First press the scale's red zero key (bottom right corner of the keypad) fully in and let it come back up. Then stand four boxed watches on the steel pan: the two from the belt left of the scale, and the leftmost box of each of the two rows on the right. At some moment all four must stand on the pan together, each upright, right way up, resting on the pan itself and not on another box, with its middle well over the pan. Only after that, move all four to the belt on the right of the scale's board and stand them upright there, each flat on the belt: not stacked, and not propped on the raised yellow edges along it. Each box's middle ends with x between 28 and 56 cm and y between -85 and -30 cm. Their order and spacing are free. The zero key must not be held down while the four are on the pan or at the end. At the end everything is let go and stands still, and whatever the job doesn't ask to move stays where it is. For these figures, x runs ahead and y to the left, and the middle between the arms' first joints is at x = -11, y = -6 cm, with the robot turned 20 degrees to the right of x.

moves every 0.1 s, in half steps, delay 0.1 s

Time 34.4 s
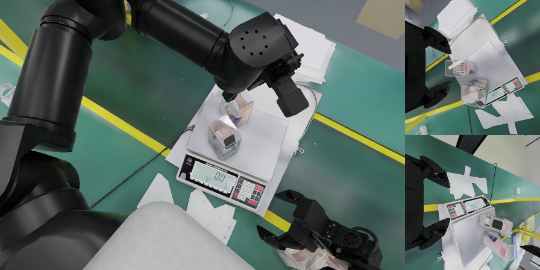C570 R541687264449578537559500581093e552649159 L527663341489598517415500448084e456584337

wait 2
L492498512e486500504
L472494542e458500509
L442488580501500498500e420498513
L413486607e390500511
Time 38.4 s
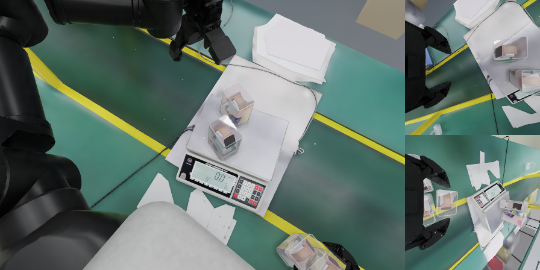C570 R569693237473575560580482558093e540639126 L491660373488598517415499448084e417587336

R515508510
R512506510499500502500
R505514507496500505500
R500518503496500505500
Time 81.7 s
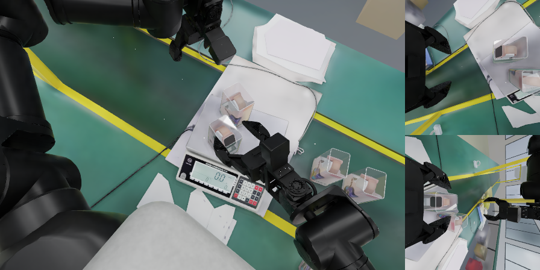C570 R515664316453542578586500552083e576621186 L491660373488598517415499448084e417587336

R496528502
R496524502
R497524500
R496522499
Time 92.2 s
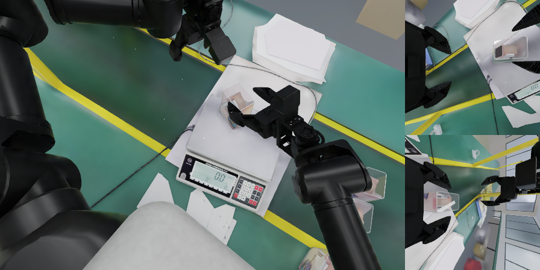C570 R525667344453542577585499552083e564626209 L491660373488598517415499448084e417587336

R498528499
R497530497
R496516499499498502470
R496504499500498503470
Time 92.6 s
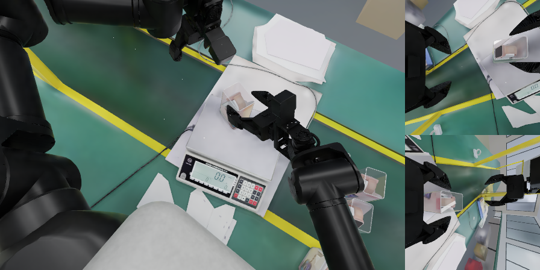C570 R525672344453543577585500552081e563627209 L491660373488598517415499448084e417587336

R500502500500500500475
R500502500500500500487e506490502
R498490499500500500487e509486502
R501482498500500500487
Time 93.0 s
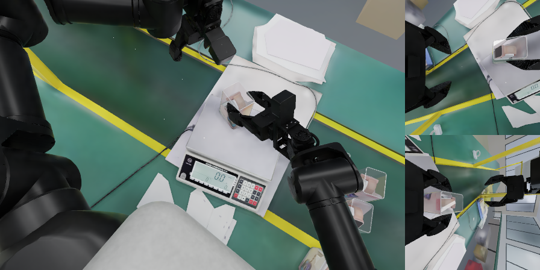C570 R524672344452542577585500553067e563627210 L491660373488598517415499448084e417587336

R502472501
R500466503
R500474503
R500486503
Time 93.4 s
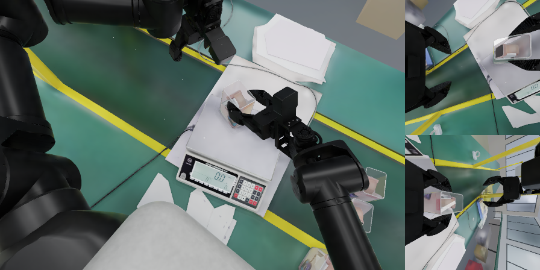C570 R524668344452543577585501553067e564625210 L491660373488598517415499448084e417587336

R502494501
R502496501
hold
hold
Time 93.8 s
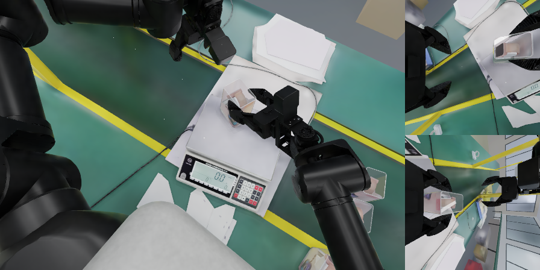C570 R525667344452542577585501553067e565624210 L491660373488598517415499448084e417587336

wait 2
R515498486500506500490
R529496472500510500490
R537498460500514500490
R537496458500514500490
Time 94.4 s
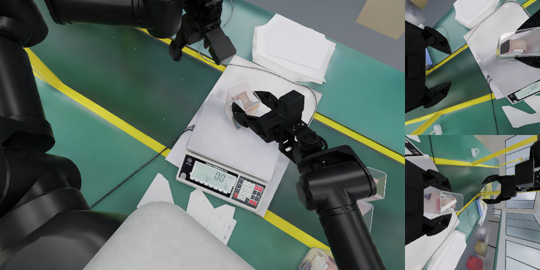C570 R529666341456542580588500548067e567625205 L491660373488598517415499448084e417587336

R535496456500514500490
R539494457500516500490
R538496456499514502490
R537496458499514502490
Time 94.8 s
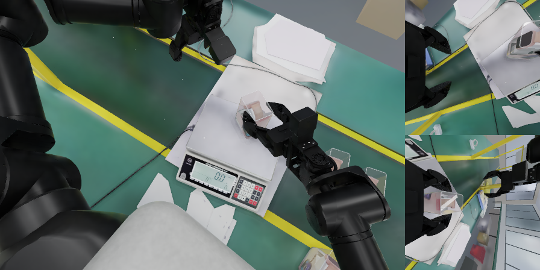C570 R537666332466542584593500538067e572625194 L491660373488598517415499448084e417587336

R539496457500516500490
R537496458500516500490
R538496456500514500490
R538496456500514500490
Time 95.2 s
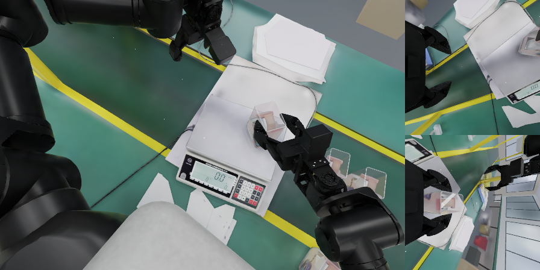C570 R546665324476543587596500527067e574626183 L491660373488598517415499448084e417587336

R539496457500516500490
R537496458500514500490
R537496458500514500490
R539496457500516500490
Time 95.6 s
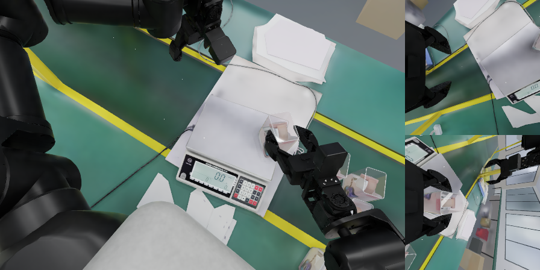C570 R554664315485543589599500516067e575625173 L491660373488598517415499448084e417587336

R539498457502516501490
R539502457502516501490
R539510457499516502490
R537514458499514502490
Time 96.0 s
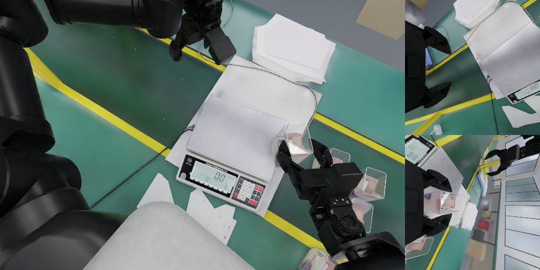C570 R563664307496542591600500504067e575624163 L491660373488598517415499448084e417587336

R537520460500514500490
R537526460500514500490
R531532464500514500490
R531536464500514500490
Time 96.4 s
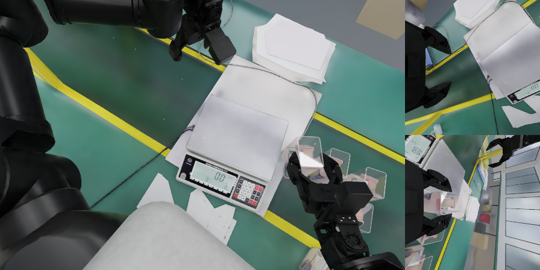C570 R571668299506542591600500494067e573624156 L491660373488598517415499448084e417587336

R527542465499512502490
R526548467499512502490
R527548468500512500490
R529550467497512500490
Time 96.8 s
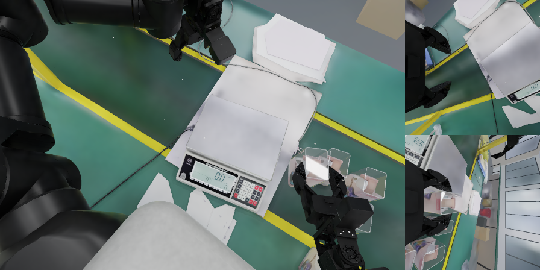C570 R577675293514541590599500485067e571625151 L491660373488598517415499448084e417587336

R529550467497512500490
R527548468500512500490
R526550467499510502490
R527552465497510500490
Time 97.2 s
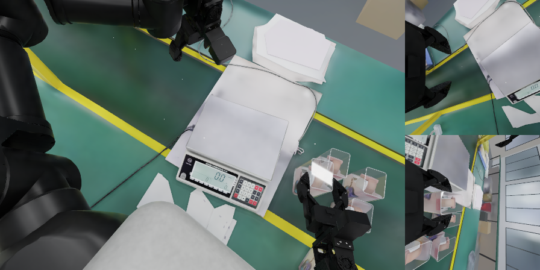C570 R583683287521541589597500476067e569627147 L491660373488598517415499448084e417587336

R529548467498512499490
R527548468499512502490
R523554470499510502490
R521554473499510502490
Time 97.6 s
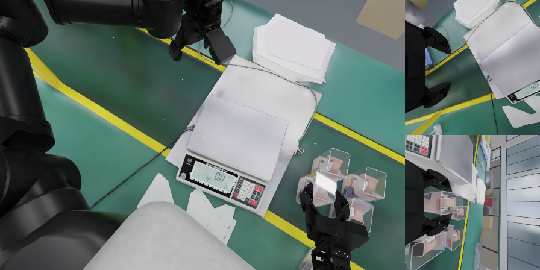C570 R589692281528542586595500469067e566629145 L491660373488598517415499448084e417587336

R509552484
R500548494
R497528500500500500517
R496512499500500500517
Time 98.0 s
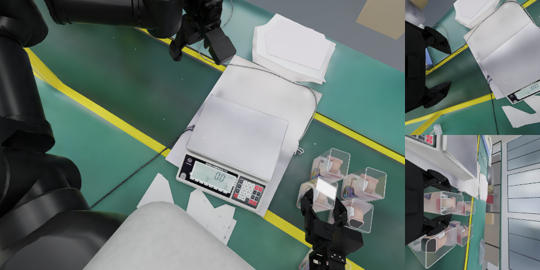C570 R592700278532542585594501465067e564632146 L491660373488598517415499448084e417587336

R496502499500500500515
R496504499498500499507
R496490499
R496476499
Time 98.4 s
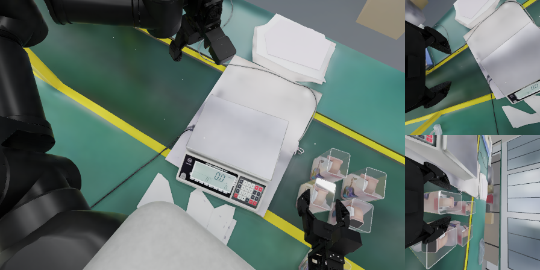C570 R592701278532542585594500465083e564632146 L491660373488598517415499448084e417587336

R497456492
R497442485
R494430471
R491422461
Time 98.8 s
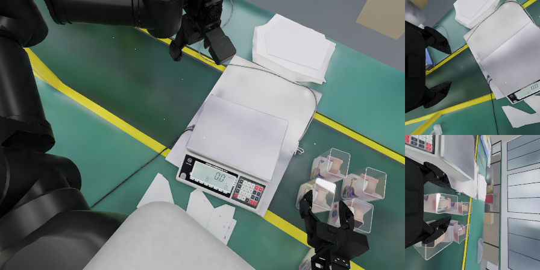C570 R591692276532542585594500465083e565628142 L491660373488598517415499448084e417587336

R493436465
R494452474
R496476486
R501492496
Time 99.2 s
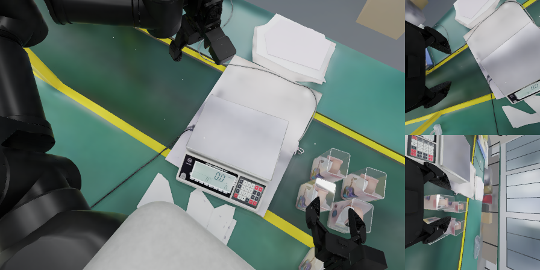C570 R589680270532542585594500465083e566619134 L491660373488598517415499448084e417587336

R500502500
hold
hold
hold
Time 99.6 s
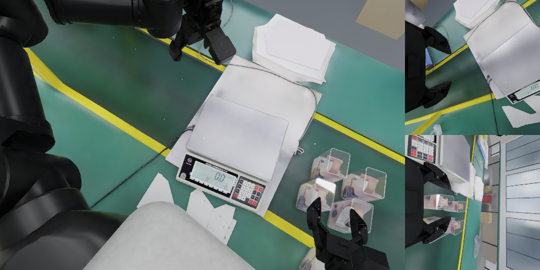C570 R590680269532542585594500465083e566618134 L491660373488598517415499448084e417587336

hold
hold
hold
hold
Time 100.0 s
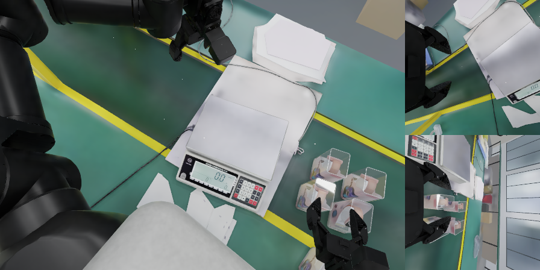C570 R590680269532542585594500465083e566618134 L491660373488598517415499448084e417587336

hold
hold
hold
hold
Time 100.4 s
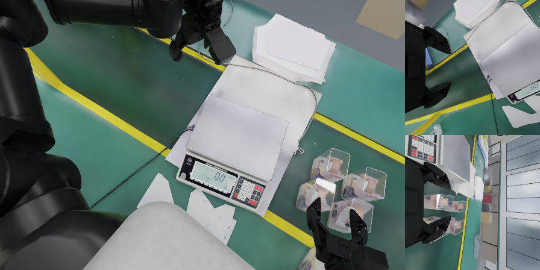C570 R590680269532542585594500465083e566618134 L491660373488598517415499448084e417587336

done
